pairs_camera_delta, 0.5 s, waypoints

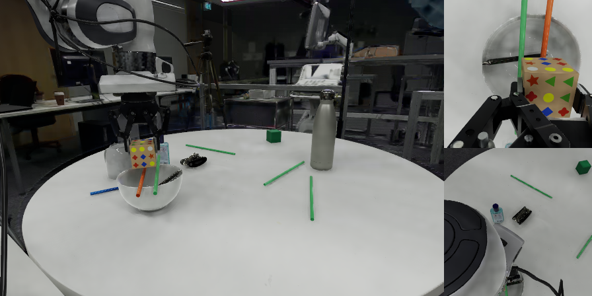R -184 3 646, 1 96 29, -98 7 -20, 54. Camera 326, -2 -96 -28

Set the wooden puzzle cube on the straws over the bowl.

position x=+11 y=+0 z=+0 rotation rx=-0.5 ry=+1.6 rz=+0.4 grip=-40
